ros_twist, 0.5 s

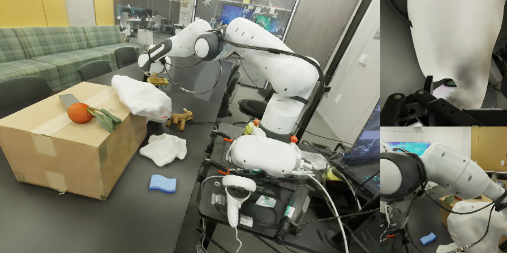R 726 -340 133, 17 6 -98, 55 82 14, 87. Camera 179 679 651, 18 -84 -52, -95 -29 14

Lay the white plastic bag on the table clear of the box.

twist: {linear: {x: -0.003, y: 0.000, z: 0.002}, angular: {x: 0.00, y: 0.01, z: 0.00}}
gripper: {position: 0.044}
